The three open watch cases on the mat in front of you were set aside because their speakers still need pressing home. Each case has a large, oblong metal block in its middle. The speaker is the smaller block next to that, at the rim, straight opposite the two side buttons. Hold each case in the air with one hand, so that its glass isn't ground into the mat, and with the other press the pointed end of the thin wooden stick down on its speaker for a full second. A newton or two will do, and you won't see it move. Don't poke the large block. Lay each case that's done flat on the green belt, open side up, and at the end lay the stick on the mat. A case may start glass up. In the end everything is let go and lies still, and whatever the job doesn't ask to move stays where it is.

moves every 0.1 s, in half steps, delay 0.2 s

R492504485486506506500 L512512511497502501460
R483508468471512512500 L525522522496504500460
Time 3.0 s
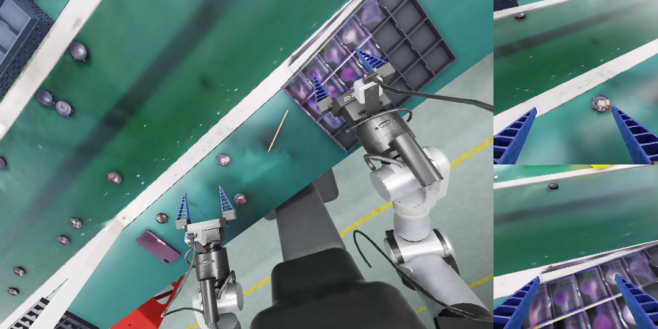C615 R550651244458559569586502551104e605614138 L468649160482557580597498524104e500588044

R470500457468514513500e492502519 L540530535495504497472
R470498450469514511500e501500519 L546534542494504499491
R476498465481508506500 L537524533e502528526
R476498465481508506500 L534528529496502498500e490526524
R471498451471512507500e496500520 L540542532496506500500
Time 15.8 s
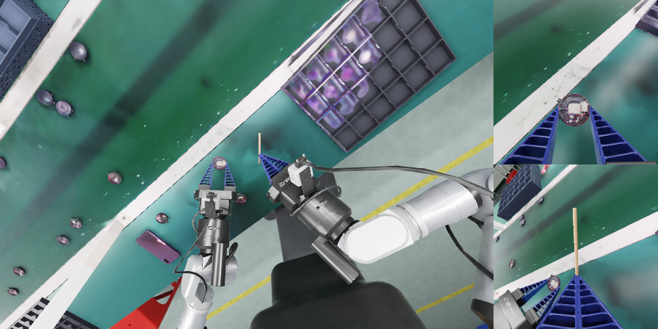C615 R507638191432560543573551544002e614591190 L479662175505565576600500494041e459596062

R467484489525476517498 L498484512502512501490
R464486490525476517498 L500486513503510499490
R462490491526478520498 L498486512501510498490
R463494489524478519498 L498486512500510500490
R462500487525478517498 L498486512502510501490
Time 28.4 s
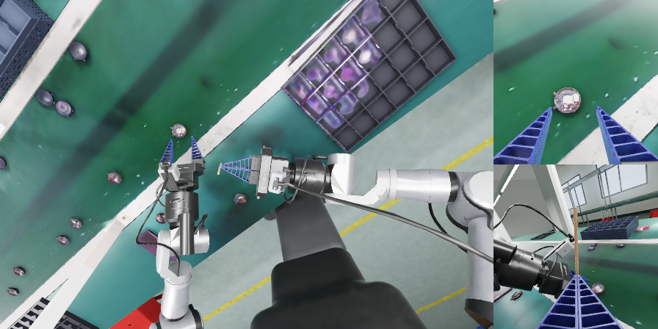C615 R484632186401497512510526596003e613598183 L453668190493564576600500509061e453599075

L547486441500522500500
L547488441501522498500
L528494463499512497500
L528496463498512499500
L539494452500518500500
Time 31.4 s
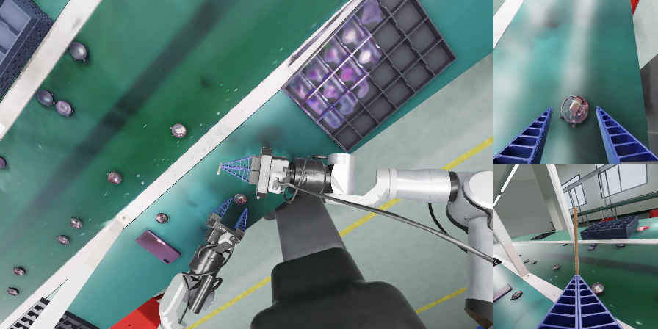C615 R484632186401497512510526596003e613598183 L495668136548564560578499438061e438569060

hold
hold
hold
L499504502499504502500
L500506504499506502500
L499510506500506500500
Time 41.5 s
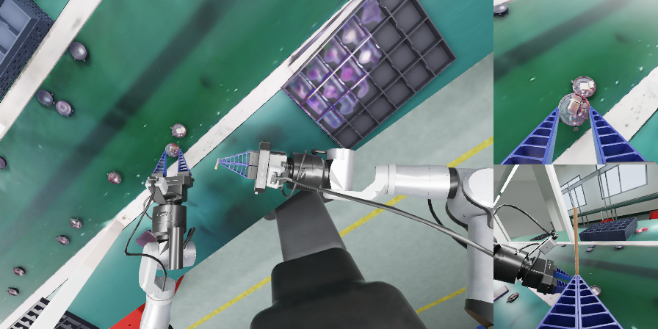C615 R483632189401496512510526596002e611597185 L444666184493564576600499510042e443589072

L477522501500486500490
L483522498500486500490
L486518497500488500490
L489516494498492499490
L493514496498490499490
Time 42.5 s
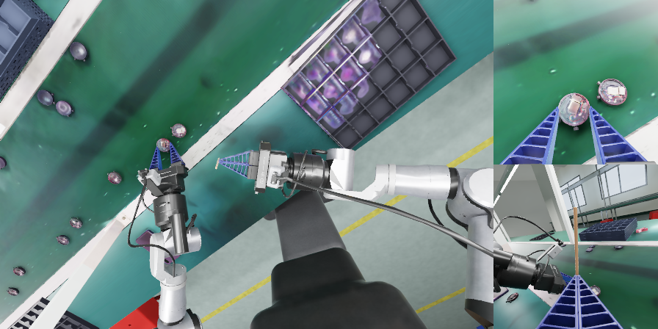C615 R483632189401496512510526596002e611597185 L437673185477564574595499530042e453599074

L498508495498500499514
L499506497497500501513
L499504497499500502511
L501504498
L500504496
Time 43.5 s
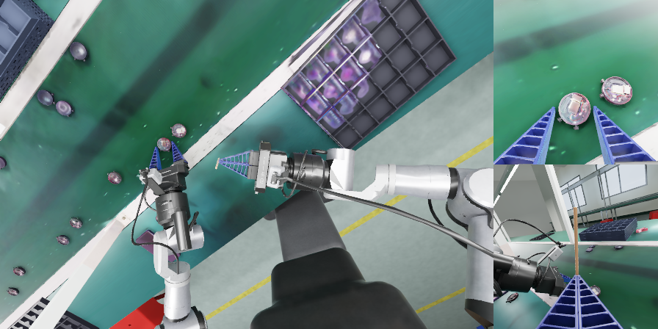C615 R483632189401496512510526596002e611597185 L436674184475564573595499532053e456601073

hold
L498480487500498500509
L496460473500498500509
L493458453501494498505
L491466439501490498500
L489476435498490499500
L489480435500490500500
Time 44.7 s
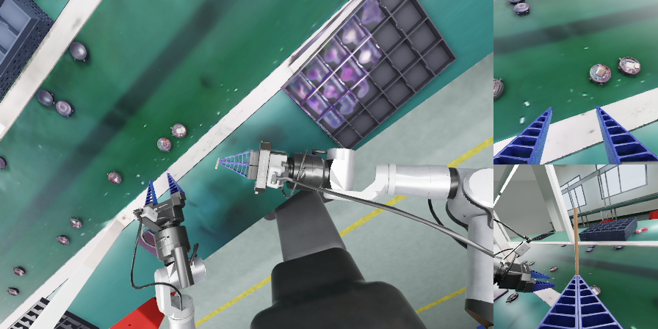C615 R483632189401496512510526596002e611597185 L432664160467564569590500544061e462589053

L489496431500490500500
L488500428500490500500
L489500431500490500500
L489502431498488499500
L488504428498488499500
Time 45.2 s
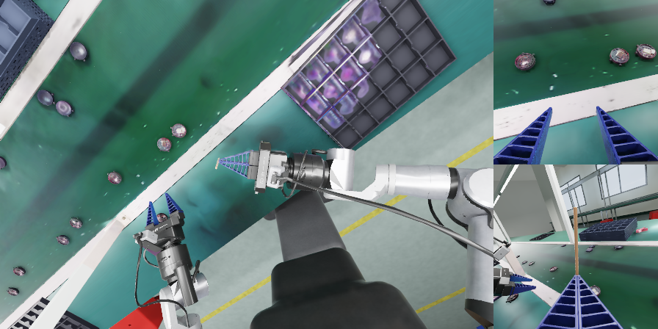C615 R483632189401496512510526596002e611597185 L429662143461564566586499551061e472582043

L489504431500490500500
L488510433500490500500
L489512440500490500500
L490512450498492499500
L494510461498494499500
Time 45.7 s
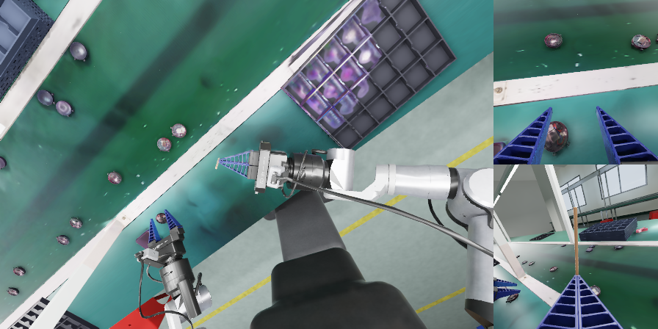C615 R483632189401496512510526596003e611597185 L427664126455564562581499559061e482576037

L495506470
L499504481501496498500
L497508485
L498510487500494500500
L496512486500494500500
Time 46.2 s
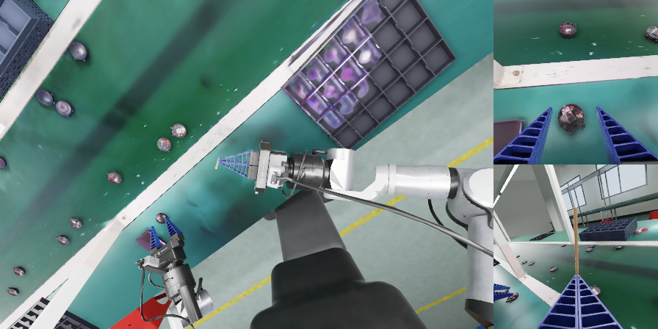C615 R483632189401496512510526596003e611597185 L425665118453565560578499562061e486574036

L497510492
L497508492500496500500
L497506492
L499506493500496500500
L498506495
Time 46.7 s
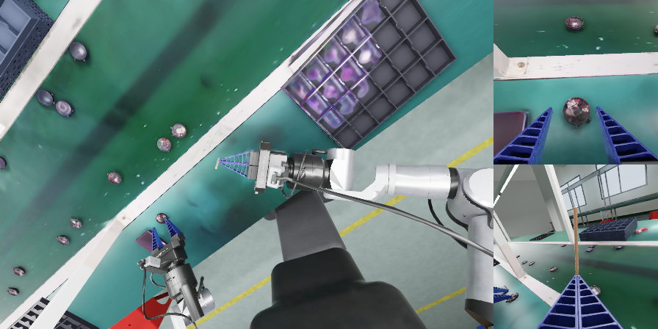C615 R483632189401496512510526596003e611597185 L425668115451565558576499565061e489575036

L499504497
hold
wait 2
L500504504
L500508504
L503512506
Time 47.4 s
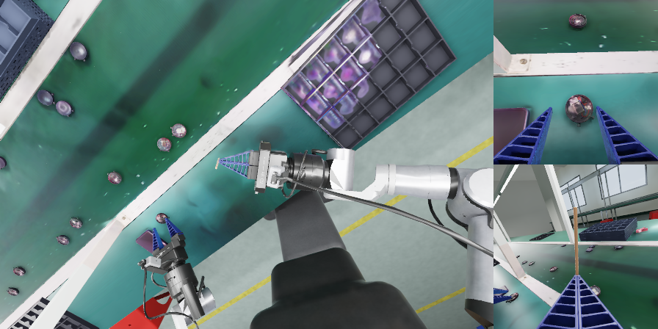C615 R483632189401496512510526596003e611597185 L425668114450565557575499566061e490576036

L505514507
L505510507
L503510504
L504512502
L504512505
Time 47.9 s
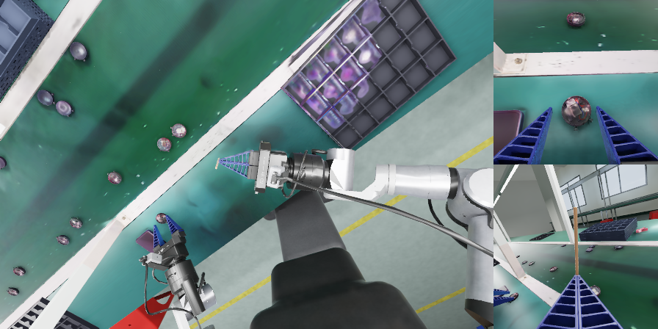C615 R483632189401496512510526596003e611597185 L425671116450565557575499566061e490579038

L504508505
L504508502
L502510501
L502506501502500501460
L502502501502500501460
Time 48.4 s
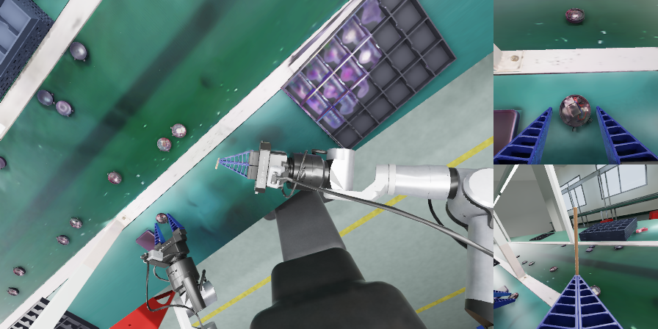C615 R483632189401496512510526596003e611597185 L425673116450565557575500566061e491580039

L501502498500500500474
L500500500500500500481
L500500500500500500481
L500500500500500500482
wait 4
R498502499 L511480513500504500490
R496504498 L522458527500510500490
R494506499 L538458545500518500490
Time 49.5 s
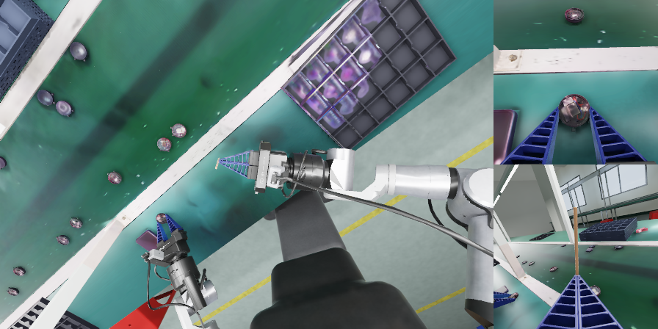C615 R483632189401496512510526596003e611597185 L425673117450564558575500566042e491581039

R492506498 L545470553500524500490
R492504498 L549476557501524498490
R495500497 L531484539500516500490
R495500497 L534486543500516500490
R492500498 L541486551500520500490
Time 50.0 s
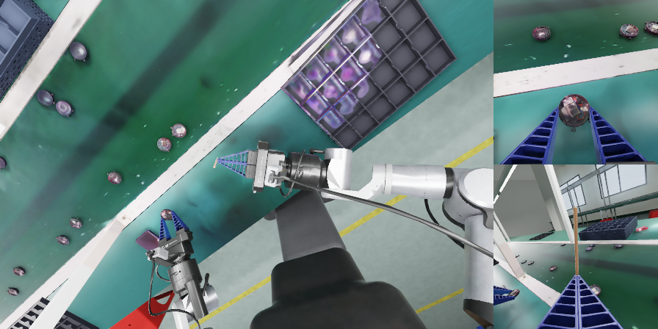C615 R482633189401496512511526596003e609598185 L434665127459564565585500553042e484576037

R492502498 L548484564503524499490
R494502499 L534490543501516498490
R495502497 L534490543501516498490
R492500498 L543490552500522500490
R490502497 L549486562502526501490
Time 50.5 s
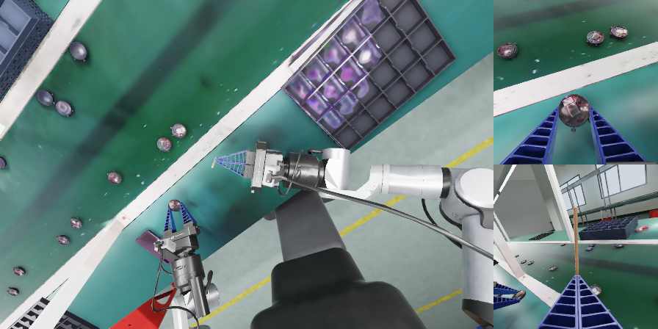C615 R480634189401496512511526596003e608598184 L443662139470565570592500539042e476576038

R494500499 L534490543503516499490
R495502497 L534492543501516498490
R495502497 L542492549500520500490
R493502496 L549486562502524501490
R494500499 L535492541501516498490
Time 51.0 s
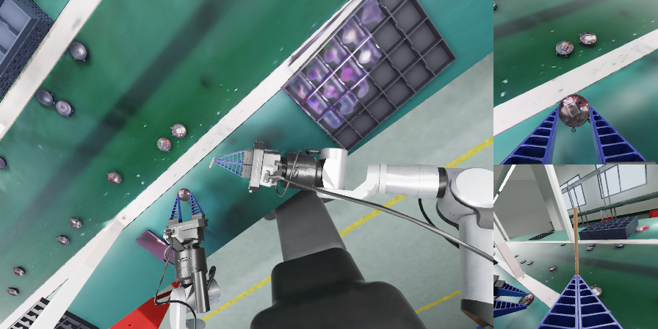C615 R479635188401496512511526596003e607599184 L452660150483565574597500523042e466578043

R494502499 L534492543501516498490
R494502499 L543492552500522500490
R493504496 L549486562502526501490
R495502497 L533490540500516500490
R495502497 L533490540500516500490
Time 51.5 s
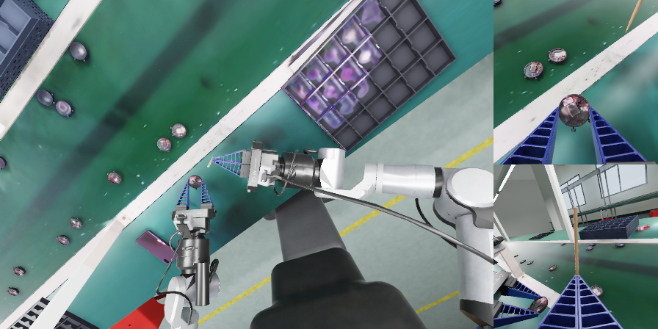C615 R478636188401496512511526596003e606599184 L462659163496565576600500505042e454582052

R495502497 L539490546500518500490
R495502497 L536488548503518499490e474516545
R496502498 L531492536501516498490
L520496526500510500490
R496502498 L517496520499512502490
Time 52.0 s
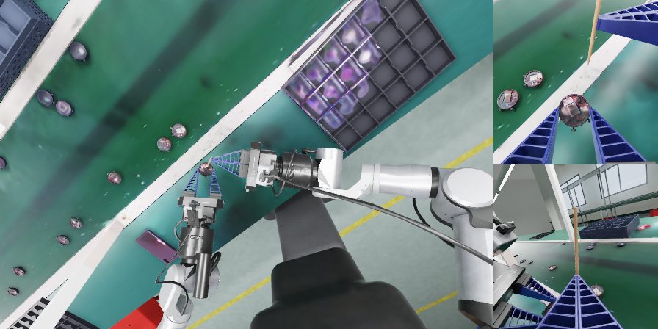C615 R477637188401496512511526596003e605600184 L471656174508565576599499490042e446585063

R496502498 L517496516500514500490
R497502496 L512494515502514501490
R497502496 L511498513500510500490
L508498511500508500490
L509498509500508500490
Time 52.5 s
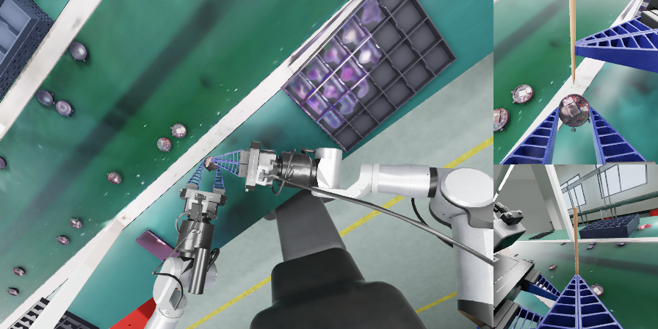C615 R477637188401496512511526596003e604600184 L475655178516565575598500479042e440584070

R498500499 L507498508500508500490
L507496508500506500490
R498502499 L504498505
R498504499
R498504499
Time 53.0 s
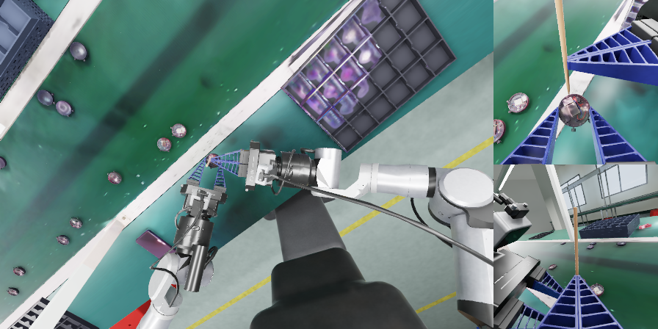C615 R477638187401496512510526596003e603600183 L477655181520565574596500474041e437583074

hold
hold
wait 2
R499504497
R499508497
R499510497
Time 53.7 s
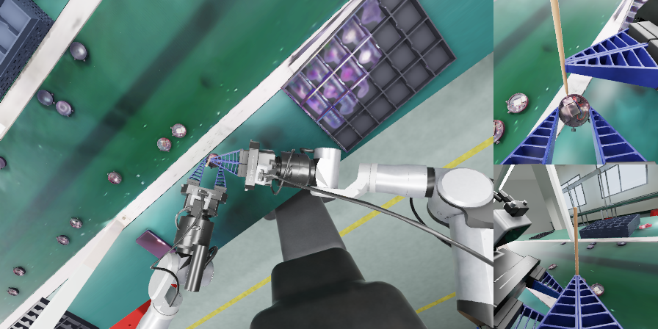C615 R477638187401496512510526596003e603601183 L477655181520565573596500473041e437583074

R499508497
R499504497
R501504498
hold
R500504500
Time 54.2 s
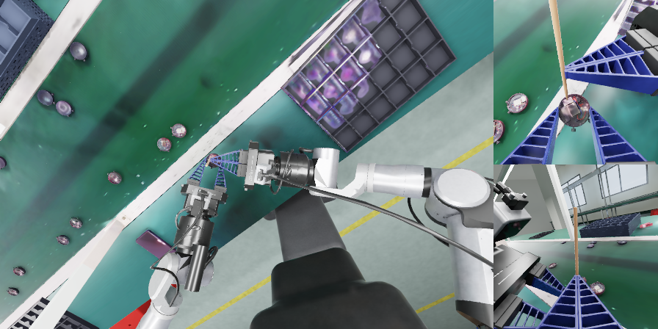C615 R476640187401496512510526596003e602601183 L477655181520565573596500473041e437583074

hold
R500504500
R500500500
hold
hold
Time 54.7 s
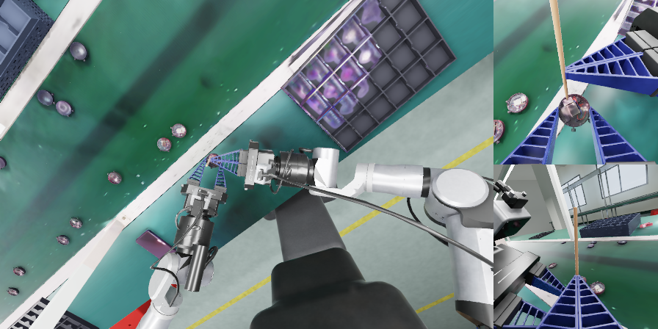C615 R476640187401496512510526596002e602601183 L477655181520565573596500473041e437583074

hold
hold
R502502501
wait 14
R500486504
R503470508
R509470505505498487498
R513486500509500475498
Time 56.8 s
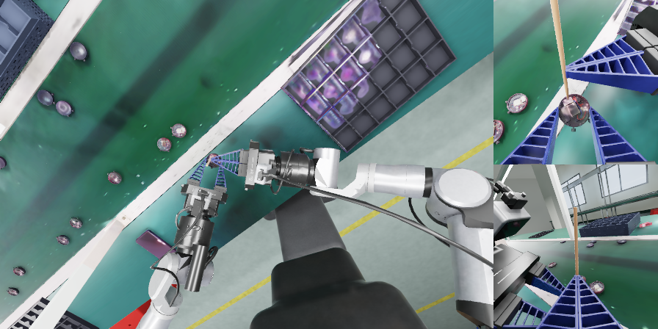C615 R477639187401497512511525596002e603601182 L477655181520565573596500473041e437583074

R510482494505498482498
R507472495501498494498 L489504499500494500490
R509478500502500492498 L489504499500494500490
R512494499501502489498e495442583 L494506495
R522502496509498475498e482406620 L487506495500492500490
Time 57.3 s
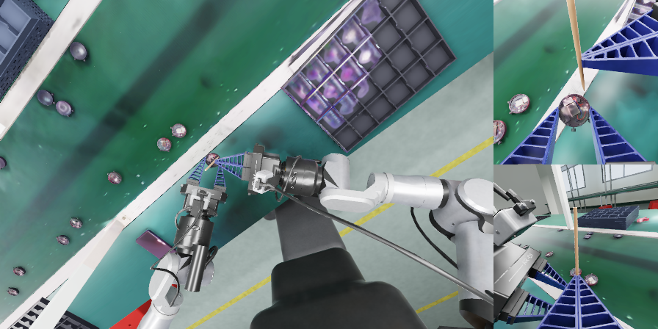C615 R480636187401511511512519597002e612602177 L476654181519564574597500475041e438584074

R516498490508496480498 L487506495500492500490
R520488488507496479498 L477512492498490499490
R532496490508498468498 L463514492498486499490
R534492491512496464498 L455516490498484499490
R534494486510496464498 L456514488498484499490
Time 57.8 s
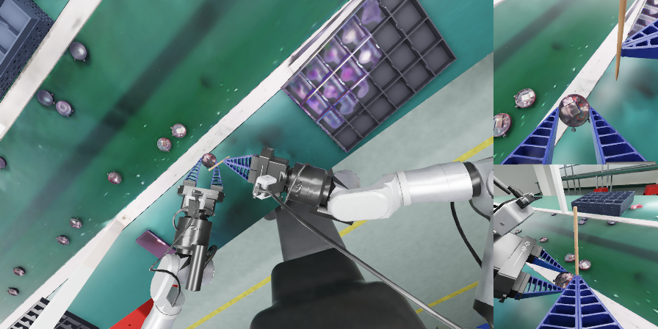C615 R486637187406530513517512598002e609585196 L472656181514564575598500481041e440585071

R535498489510496464498 L455514490500482500490
R534502491510498464498 L457514491500482500490
R533506493508498463498e457452518 L458514489498484499490
R532510490506498463498e455464513 L455512490497484501490
R527512492505502464498 L455512490498484499490
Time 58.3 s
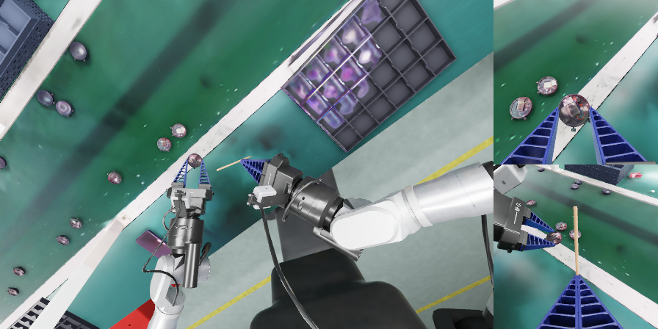C615 R497639186422560516518497598002e598564208 L462658179504564577600500495041e444586067

R523514492504500466498 L456512488498484499490
R523520494502500465498 L455514487500482500490
R522524500503502463498 L456514488500482500490
R519528499502502462498e438490492 L456514488498484499490
R516528499499502463498e443498488 L455512490498484499490
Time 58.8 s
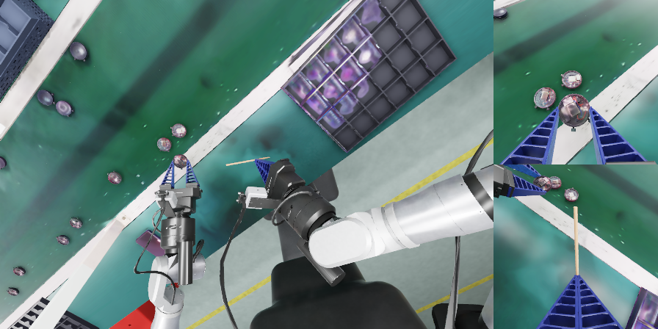C615 R506645185447583519518489598002e584556210 L451660177493564577600500510041e447588064

R512530499494502465498 L455514490498482499490
R508532502492502464498 L456514488497482501490
R505532503488502467498 L456514488499484502490
R504532502485500467498 L456516488500484500490
R503536504481500472498 L457518487498482499490
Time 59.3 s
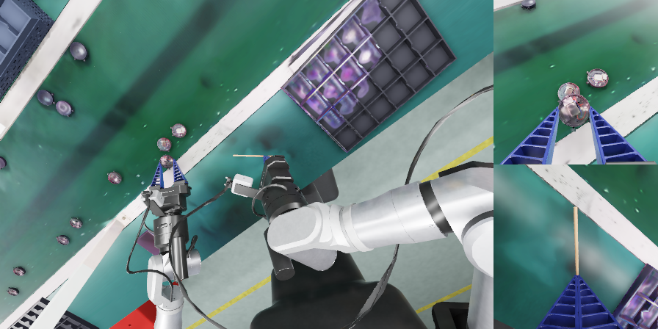C615 R512654184480597514514489598002e569555207 L440663176482564575597500524041e451590063

R501536503479498475498e476540481 L458518489498484499490
R503538504489500487498 L460520490500484500490
R501538498 L461520493500484500490e524522506
R500524496 L478516495498490499490
R499520497 L480516494500490500490
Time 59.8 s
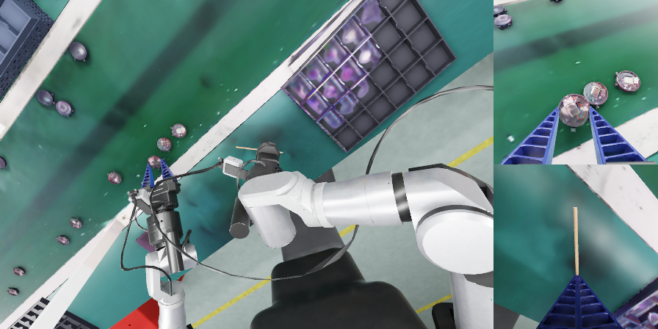C615 R514664184500600500512500599002e563561203 L430667174472564571593500537041e454594064

R496522498 L482518495500490500490
R499524497 L483520493499490497490
R499516497 L484512496500494500490
R498512499 L490512497500494500490
R496512498 L494512499500494500490
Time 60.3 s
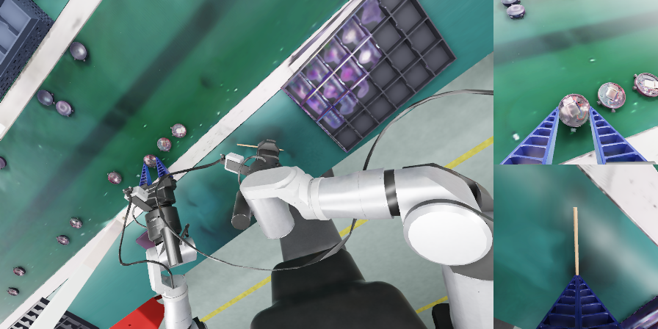C615 R514669184500600500512500599002e562565201 L425671173466564569590500544041e458598065

R496512498e503520495 L495514497498494499490
R497508496e505518496 L495512497
R497508496 L496510498
R496508498 L496510498
R496506498 L499510497
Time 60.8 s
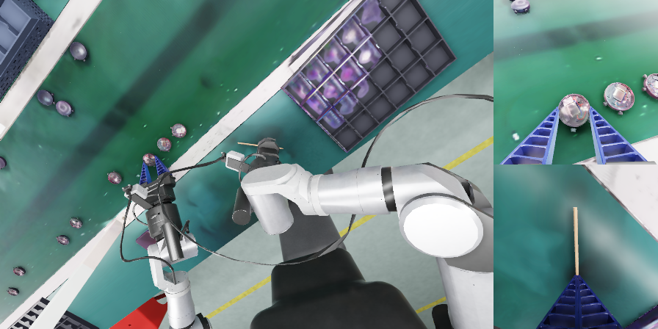C615 R514672184500600500512500599002e563568201 L424673173464564568588500547041e460600067

R496504495 L501508498
R495500497500500500516 L501504498500498500514
R496500498500500500516 L501502498500498500514
R496500498500498500512 L501502498500498500511
R497498496 L499502497
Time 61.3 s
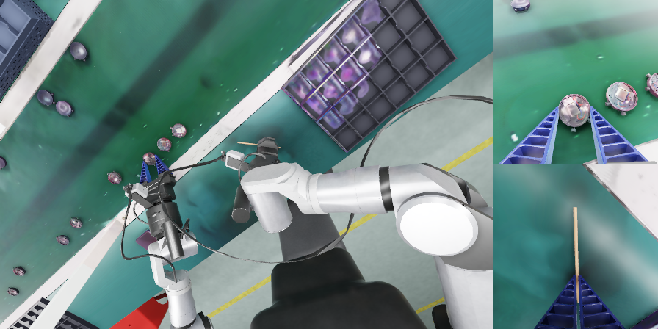C615 R514673184500600500513500599010e563569200 L424674173463564568588500548048e461601067

L500502496
L500502496
hold
hold
hold
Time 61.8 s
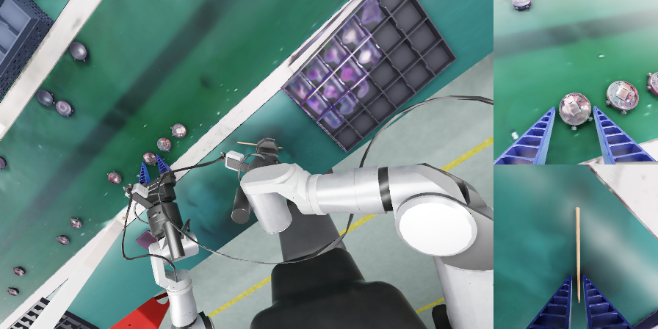C615 R514673183500600500512500599017e563568200 L424674172463564567588500548053e461600066

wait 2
R500462500 L504462493
R500424500 L507422486
R496412503 L511410483
R498420499 L516418479
R498454499 L511454488
R498486499e507502504 L504484497
Re506510501
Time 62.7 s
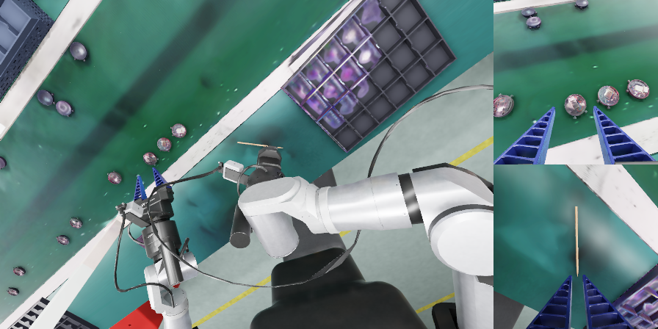C615 R514657184500600500512500599017e564559204 L426658168463564567587500549053e459594059

hold
hold
hold
hold
hold
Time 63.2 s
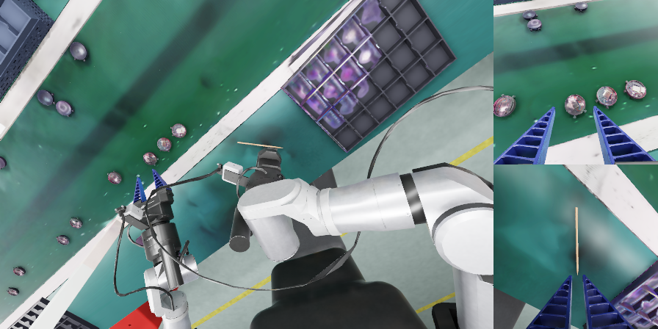C615 R514656184500600500512500599017e565559204 L426657168463564567587500549053e459593059

hold
hold
hold
hold
hold
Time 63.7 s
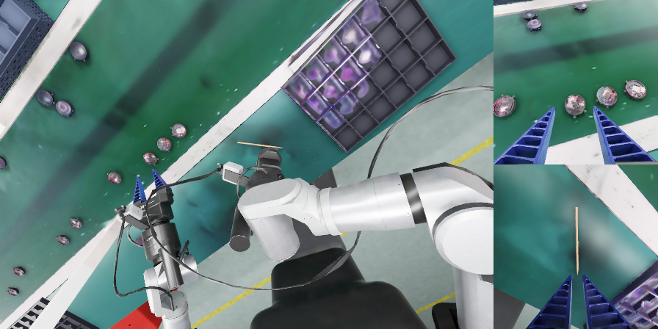C615 R514656184500600500512500599017e565559204 L426657168463564567587500548053e458593059

hold
hold
hold
hold
hold
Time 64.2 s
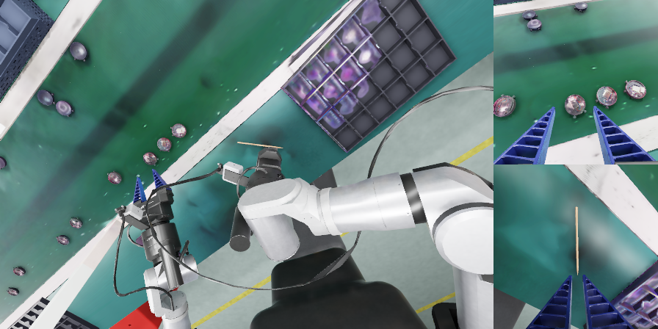C615 R514656183500600500512500599017e565559204 L426657168463564567587500548053e458593059

done
